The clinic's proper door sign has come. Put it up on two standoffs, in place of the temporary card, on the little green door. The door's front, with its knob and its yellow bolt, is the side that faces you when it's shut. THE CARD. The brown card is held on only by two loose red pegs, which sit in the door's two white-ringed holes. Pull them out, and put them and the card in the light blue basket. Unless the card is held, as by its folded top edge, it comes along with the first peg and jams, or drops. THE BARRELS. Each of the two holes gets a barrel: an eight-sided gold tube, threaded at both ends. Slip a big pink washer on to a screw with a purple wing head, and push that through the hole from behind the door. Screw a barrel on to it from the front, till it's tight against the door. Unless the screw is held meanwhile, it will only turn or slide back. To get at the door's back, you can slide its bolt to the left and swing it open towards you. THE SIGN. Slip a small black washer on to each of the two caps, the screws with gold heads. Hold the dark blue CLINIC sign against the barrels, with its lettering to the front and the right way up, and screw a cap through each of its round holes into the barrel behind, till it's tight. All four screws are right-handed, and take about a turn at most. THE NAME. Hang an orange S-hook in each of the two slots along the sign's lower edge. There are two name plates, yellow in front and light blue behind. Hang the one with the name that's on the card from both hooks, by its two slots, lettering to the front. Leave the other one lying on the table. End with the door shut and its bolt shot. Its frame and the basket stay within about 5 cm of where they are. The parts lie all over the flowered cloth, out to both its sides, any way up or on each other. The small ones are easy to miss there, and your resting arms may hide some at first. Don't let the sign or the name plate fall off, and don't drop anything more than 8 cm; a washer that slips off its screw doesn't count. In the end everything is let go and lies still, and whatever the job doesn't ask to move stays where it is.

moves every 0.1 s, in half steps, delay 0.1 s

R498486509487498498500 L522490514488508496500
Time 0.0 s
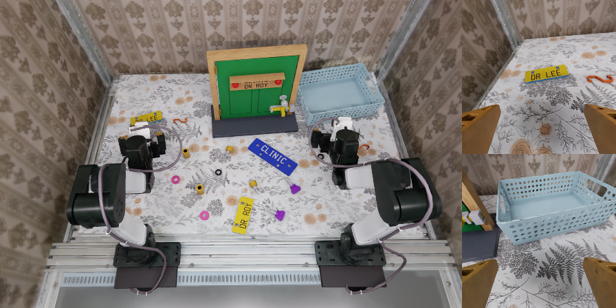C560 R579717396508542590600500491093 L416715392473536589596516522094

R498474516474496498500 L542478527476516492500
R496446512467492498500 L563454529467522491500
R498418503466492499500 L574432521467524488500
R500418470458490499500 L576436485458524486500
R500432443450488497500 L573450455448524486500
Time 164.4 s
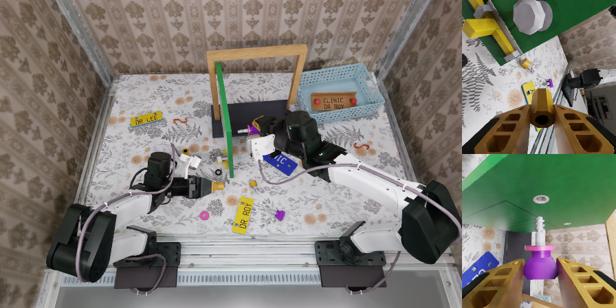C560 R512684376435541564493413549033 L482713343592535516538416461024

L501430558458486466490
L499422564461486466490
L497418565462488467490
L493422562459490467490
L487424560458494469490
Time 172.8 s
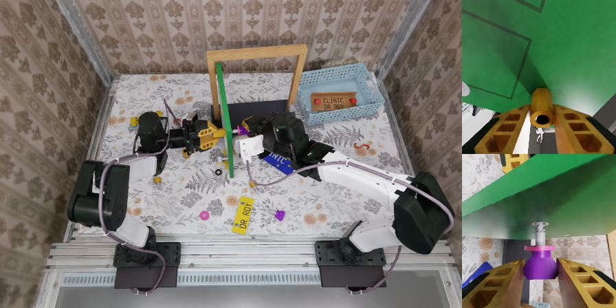C560 R504683376435541564493413548033 L485681371599501514496408539024

R484498495 L500500500523500502490
R484498495 L500500500554500508490
R484498495 L500500500582500511490
R480498493 L500500500596500512490
R486500495 L500500500614500515490
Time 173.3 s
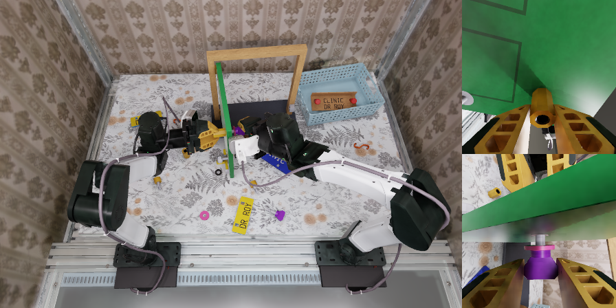C560 R501683375435541564493413548033 L485682371599501515498402519024

R492500494 L500500500628500518490
R492498494 L498498499640500519490
R492498494 L498498499644500520490
R492500494 L498498499606500514490
R494500495 L498498499568500509490
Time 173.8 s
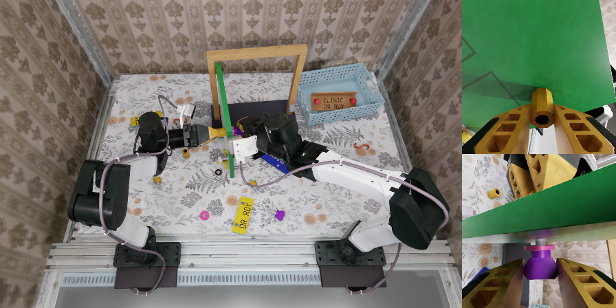C560 R501683375436541565493413548033 L485682371599501515509414449024

R494500495 L498498499491500498490
R494500495 L498498499430500487490
R494500495 L498498499382500482490
R494500495 L500498497355500477490
R494500495 L500498497344500476490
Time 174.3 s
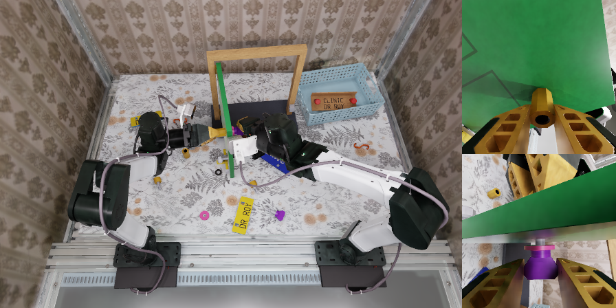C560 R501683375436541565493413548033 L485682371599501515506406465024

R494500495 L498498499338500474490
R494500495 L498498499380500480490
R494498495 L501498498424500488490
R494498495 L501498498460500493490
R494498495 L501498498478500496490
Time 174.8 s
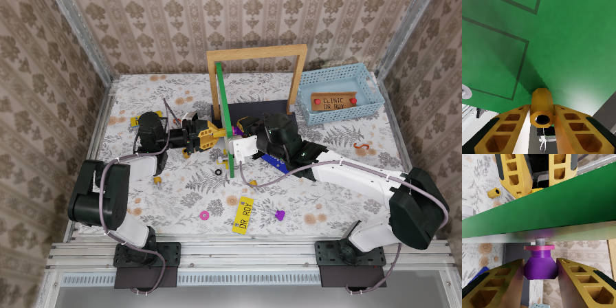C560 R501683375436541565493413548033 L485682371599501514496407536024

R494498495 L501498498487500498490
R494498495 L501498498491500498490
R494498495 L501498498494500498490
R494498495 L501500498494500498490
R494498495 L501500498541500505490
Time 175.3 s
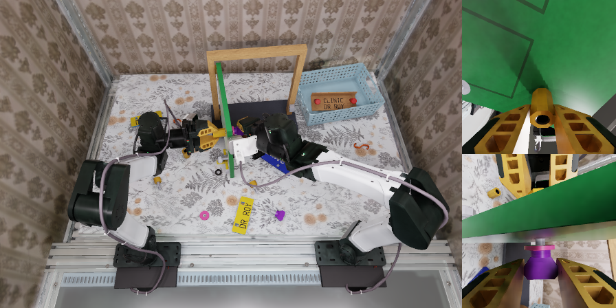C560 R501683375436541565493413548033 L485682371599501514495409541024

R494498495 L501500498588500513490
R494498495 L501500498628500518490
R494498495 L501500498649500521490
R492498497 L501500498658500523490
R492498497 L500500500665500523490
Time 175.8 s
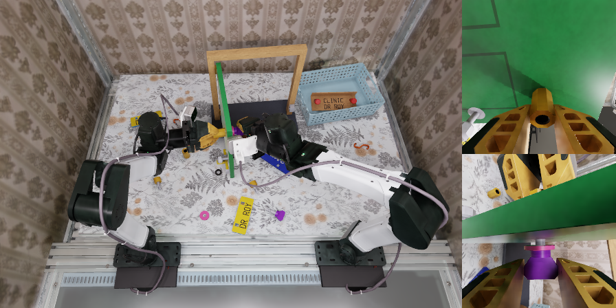C560 R500683375436541565493413548033 L485682371599501515503401487024

R492498497 L500500500666498524490
R492500497 L500498500669500524490
R494500495 L500498500669500524490
R494500495 L500498500671500525490
R494500495 L501498498671500525490
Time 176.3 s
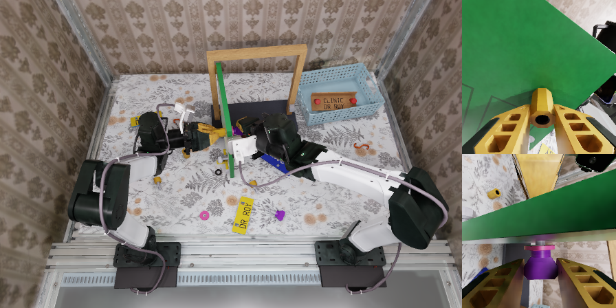C560 R500683375436541565493413548033 L485682372599501515514457411024

R494500495 L501496498671500525490
R494498495 L500496497669500524490
R494500495 L500496497669500524490
R494498495 L501496496669500524490
R495498496 L501496496671502525490
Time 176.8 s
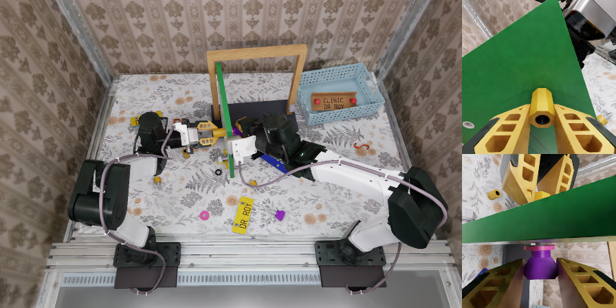C560 R500683375436541565493413548033 L485682373599500516513554417024

R495498496 L501496496671502525490
R495498496 L501496496671502525490
R495498496 L502496494669502524490
R495498496 L502496494668502525490
R497498498 L502496494621502518490
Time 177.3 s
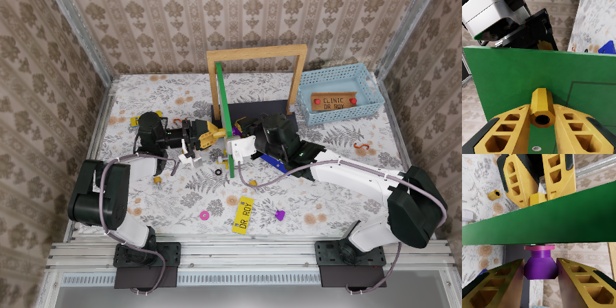C560 R499683375435541564493413548033 L485681373599500515500600503024

R497498498 L502498494574502511490
R498498496 L502498494538502506490
L502498494519502502490
L502498494510502500490
L502498494
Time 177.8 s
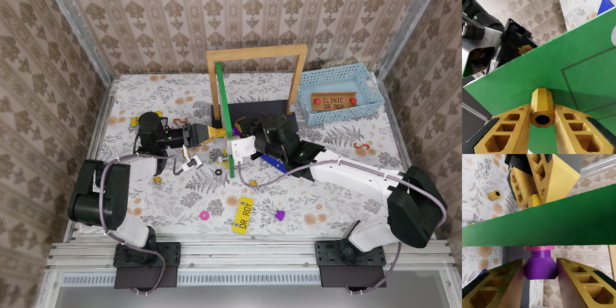C560 R499684375435541564493413548033 L485681373599500515494590543024

L502498494
L502500494
L501500496
L501502496
R500500497 L501502496500502500521
R501500498 L501502496500502500521
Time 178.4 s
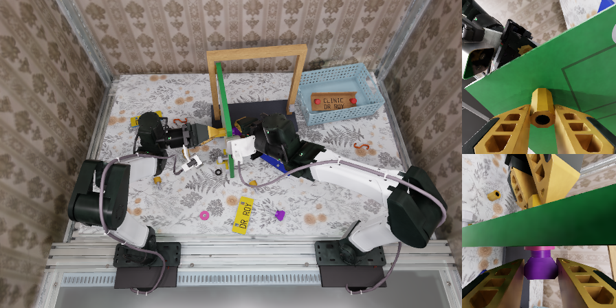C560 R499683375435541564493413548033 L485680373599500515494589545025

R500502500 L501502498500502500519
R503502502 L495502504
R503502502 L494504505
R503502502 L494504505
R503502502 L495504504452500494500
R503502502 L496504502408500486500
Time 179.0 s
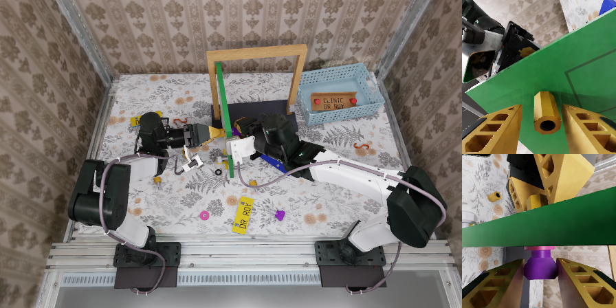C560 R499683375435541564493413548033 L486680372599499513495589545044

R503502502 L498504503370500480500
L498504503350500478500
L496506502340500478500
L496506502335500477500
L496506502331500476500
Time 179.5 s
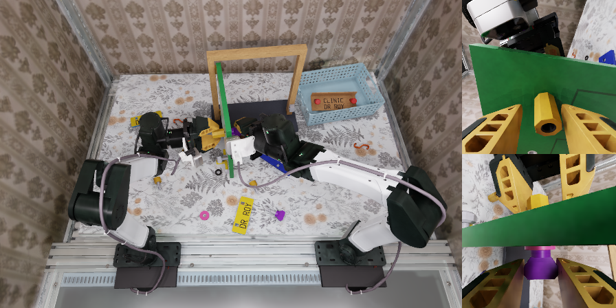C560 R499683375435541564493413548033 L486680372599499514505597475044

L496506502329502475500
L496504502328500477500
L496504502329502475500
L496504502329502475500
L496504502328502477500
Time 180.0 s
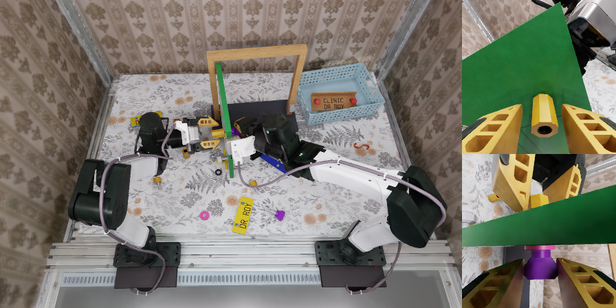C560 R499683375434541564493413549033 L486681372599499515514533407044

L496502502331502476500
L496502502331502476500
L496502502331502476500
L496502502331502476500
L498502503331502476500
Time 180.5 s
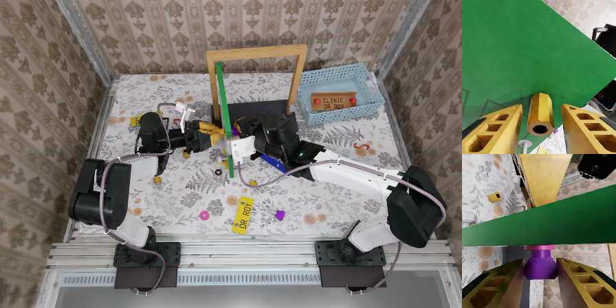C560 R499683375434541564493413549033 L486682372599500515512439422044

L498502503331502476500
L498502503332502477500
L496502502334500476500
L498502503378500484500
L498502503421500489500
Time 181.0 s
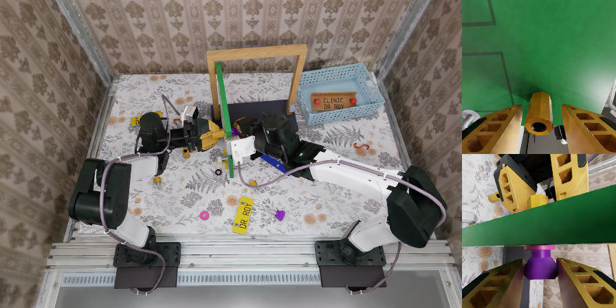C560 R499683375434541564493413548033 L486681371599500514499400505044

L495502504456500495500
L495502504474500498500
L496502502486500499500
L498502503488500499500
L498502503493500500500
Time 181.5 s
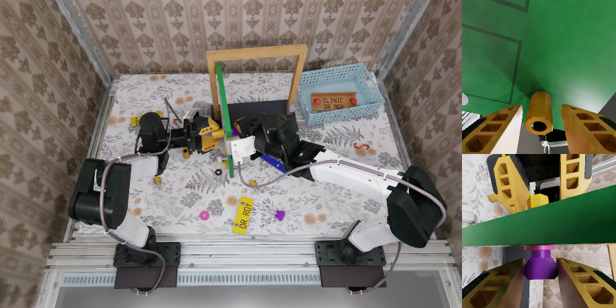C560 R499683375434541564493413548033 L486681371599500514496404529044

L498502503
L498502503
hold
hold
hold
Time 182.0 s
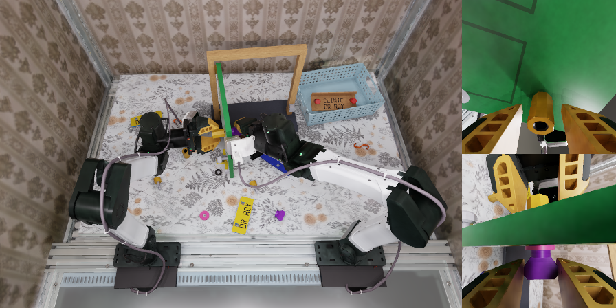C560 R499683375434541564493413548033 L486682371599501514496405532044

hold
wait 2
L500498500502500501460
L500500500502500501460
L500500500502500501477
L500498500503500500477
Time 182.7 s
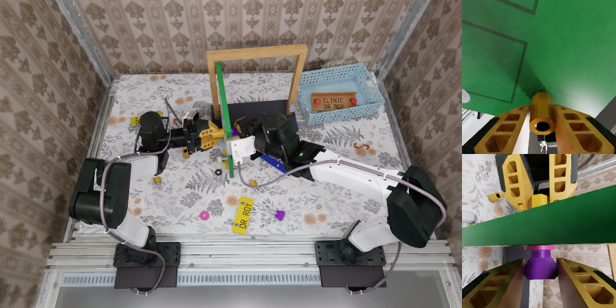C560 R499683375434541564493413548033 L486682371599501514496406533024

L500498500503500500477
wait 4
L500498500548498506490
R500500500 L500498500595498513490
L500498500633498519490
L500498500653498522490
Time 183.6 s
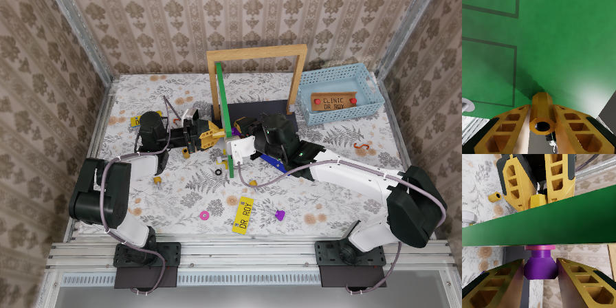C560 R499683375434541564493413548033 L486682371599501514500400510024

R498500499 L500498500662498523490
L498500499666498524490
L498500499669498524490
R497500500 L498500499669498524490
L497500500671498525490
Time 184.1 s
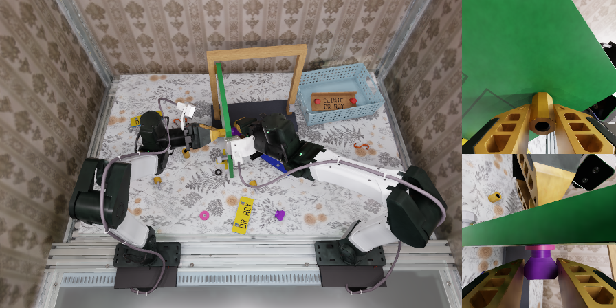C560 R498683375434540564493413548033 L486682372599500514511435425024

R496500499 L497500500672498526490
L498500499655498523490
L498498499636498519490
R500500500 L500500500500500500490
L500500500500500500490
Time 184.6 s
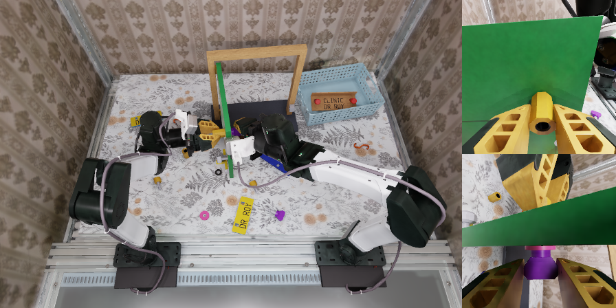C560 R498683375435540564493413548033 L486682372599500514514506401024

hold
hold
hold
R500500500500500500521 L500500500496500499521
R500500500500500500521 L500500500496500499521
R500500500500500500519 L500500500496500499518
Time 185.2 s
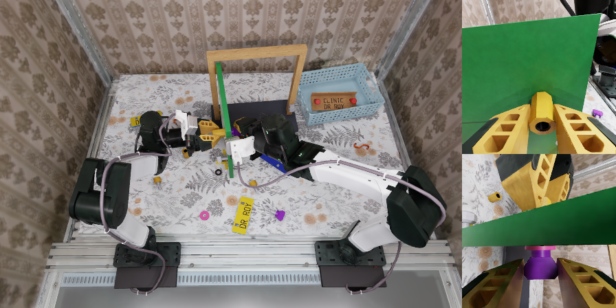C560 R498683375434540564493413548043 L486682372599500514514507401034

hold
hold
hold
hold
hold
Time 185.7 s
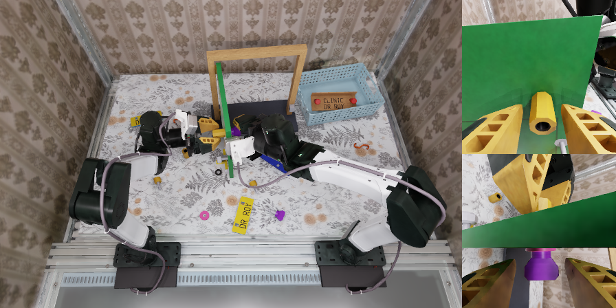C560 R498683375434540564493413548053 L486682372599500514514505401043

R522500504 L474500485499496502509
R541502508 L447500471494494501509
R554502508 L434500458492494501505
R559506494494502501500 L458514426483492502500
R548508476489500502500 L486530408474490505500
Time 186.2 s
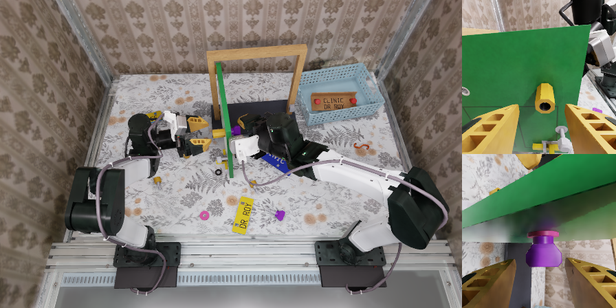C560 R502685376435541564494413550053 L477680371598500520520505402051

R541516465483500502500 L500544400467486508500
R541532458476502502500 L504566421462480511500
R543546455469506502500 L505592439455474517500
R536540462472506501500 L503594465458478516500
R534542461469508502500 L499604474456476522500
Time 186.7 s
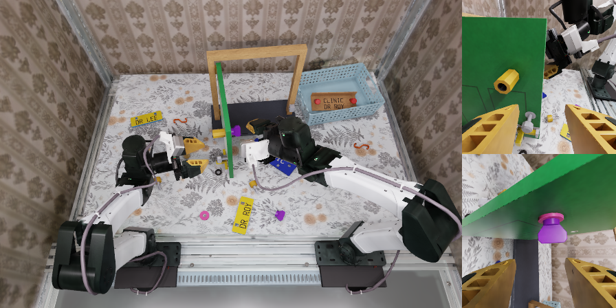C560 R508686371433543561497417556053 L477685355596506528528493404051

R537544457466508502500 L498610479457476528500
R541552448463510503500 L497622470455476537500
R542554444460510503500 L492628467456478542500
R541554441459512502500 L486628462457482548500
R540556443459512502500 L482626457459486552500
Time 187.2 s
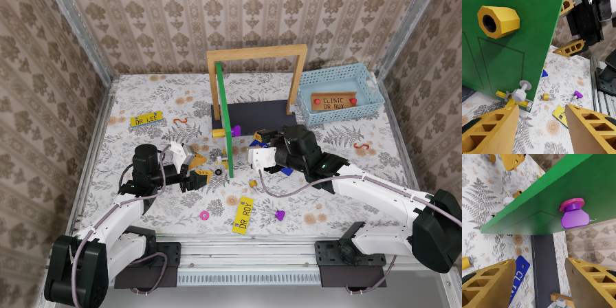C560 R513691364434550556502427568053 L478700352589528536543477413051

R540558440458512499500 L480616450464492555500
R539560437458512499500 L477602448470498557500
R539560437458512499500 L475584449477506558500
R541560438458512499500 L477570453481512558500
R541562438458514499500 L480560453484518558500
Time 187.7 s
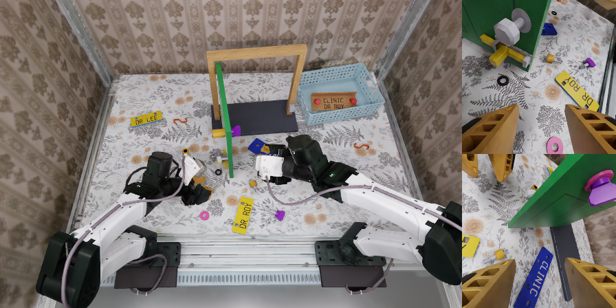C560 R518698356436559550510442581053 L476717345574560530553474419051

R541562435458514499500 L480552450485522556500
R542562434458514496500 L479542452488526556500
R542562437458514496500 L479534454491530556500
R544562438458516496500 L479528454492534554500
R547564437459516495500 L476524455495536554500
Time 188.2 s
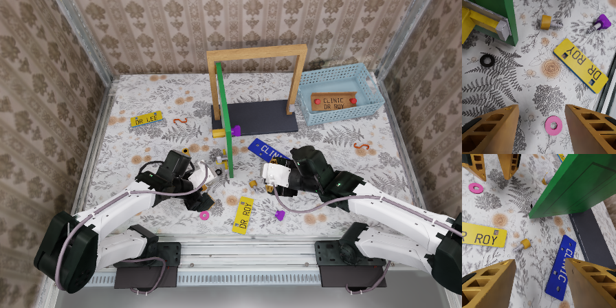C560 R523705347439566543518458589053 L476723339556582516548485413051

R548564436459516495500 L473520455495536554500
R548562436459516495500 L471518456495538554500
R548564436460518493500 L467514458495538554500
R548564436459518492500 L464510458496540552500
R538552449469512492500 L463508465496530542500
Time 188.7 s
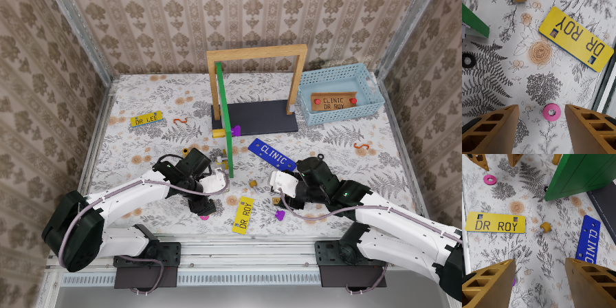C560 R529712338442573536527476593053 L477724335534594507531495405051

R539550454470512490500 L461506466496528539500
R538548456472512491500 L462504467497528538500
R537548453472512491500 L467502468497530538500
R533542459476508492500 L469500472496524529500
R530538463479508492500 L466502475496520529500
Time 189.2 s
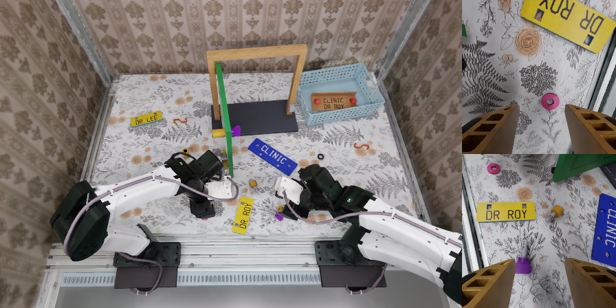C560 R533717333445577531533487593053 L476724333519598504517501401051

R531536465480506490500 L466500475495518526500
R531536465480506490500 L469500475495520526500
R531536465482506491500 L469498475495520526500
R531538465482506491500 L469498475495520526500
R531538465482506491500 L469498475495520526500
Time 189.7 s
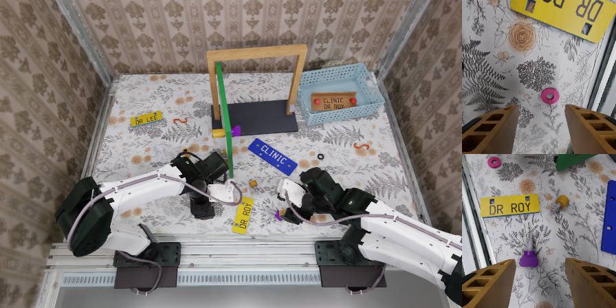C560 R535720330446579528537492593053 L475724332511599504509503401051

R527534467482506491500 L468498476495516524500
R523530472484504491500 L468500479494514521500
R521526476487502490500 L468500479494510518500
R521524478489500492500 L470500480494510515500
R521524478490500490500 L473500480494510515500
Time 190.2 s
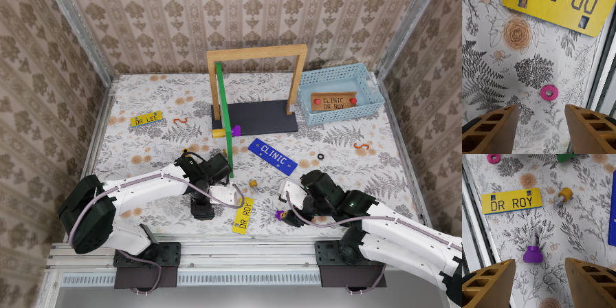C560 R536721328447580526539496592053 L475723331507600504505504400051

R521524478490500490500 L473500480494510515500
R519522482492500491500 L476500482493508512500
R514516488494500495500 L481500486496504509500
R508508493 L487500490495502506500
L494500495
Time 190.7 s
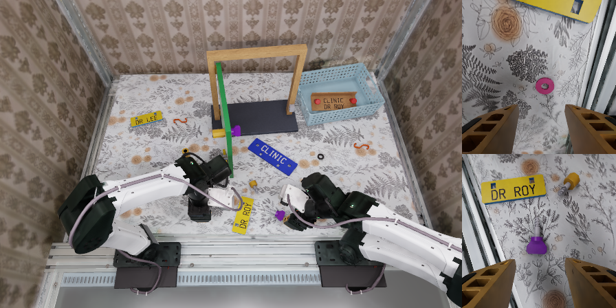C560 R538724326450584523539498592053 L472723329502600502501502400051

hold
hold
hold
hold
R492520504502502501500 L500522500
R485538506502506501500 L500540500
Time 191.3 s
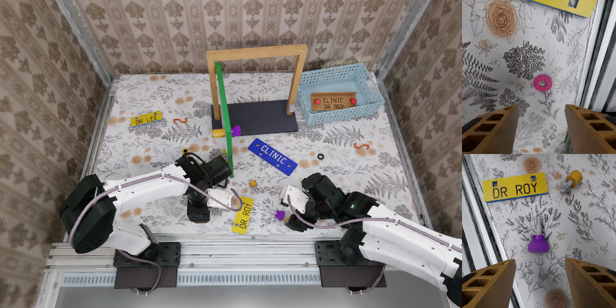C560 R539724325450584522538499592053 L471723329500600501501501400051

R480546510502508501500 L500554500
R477524518506508505500 L500548500
R474512528511510506500 L505542504504500495500
R473508530512510507500 L508536506505500494500
R474510528512508507500 L506538505505500494500
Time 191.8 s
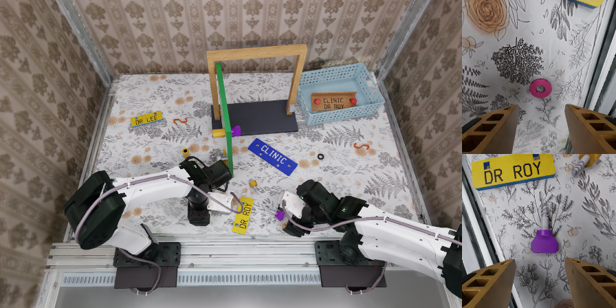C560 R538733323452585519540502592053 L470729328498600499501499400051

R481514526511508506500 L503538502
R482510524511508506500 L503534502504500495500
R480506523511508506500 L505532504
R479504524511508506500 L503532502
R480506523511508506500 L502532501
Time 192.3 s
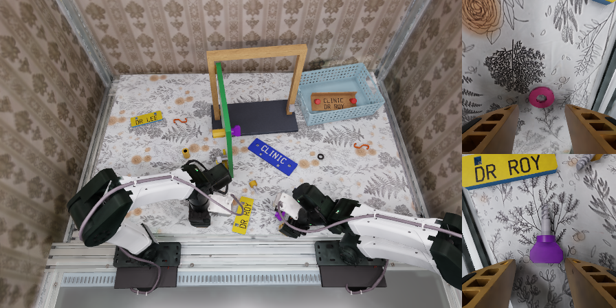C560 R536737323452585520541502591053 L470734328499600500501500400051

R485502524509506504500 L502526501
R491502518508506503500 L502520501
R496502515507506500500 L502516501
R498502513506506499500 L500514500
R500502513506506499500 L498514499
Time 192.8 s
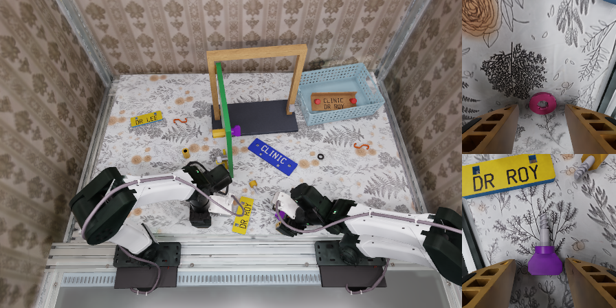C560 R534737325450584522542502591053 L471735328499600500501500400051

R500502513506504499500 L498514499
R500502510506504499500 L500510500
R500502507 L502506501
R502502504 L503502502
hold
